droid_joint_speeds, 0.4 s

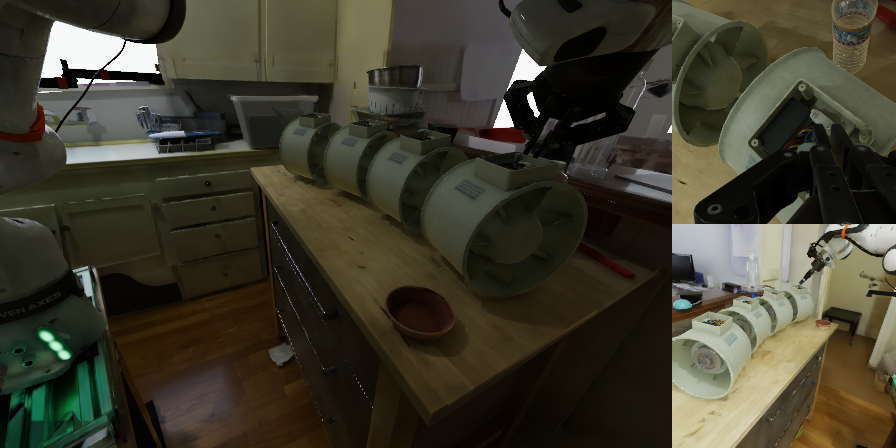R joints -44 37 -9 -60 47 101 112, 619 -486 252, 59 31 -75, 22 -95 -22, 10. Camera 141 -597 321, 60 66 -45, 75 -66 3

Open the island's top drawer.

[-0.02, 0.00, 0.00, 0.02, 0.00, -0.02, 0.00, 0.88]
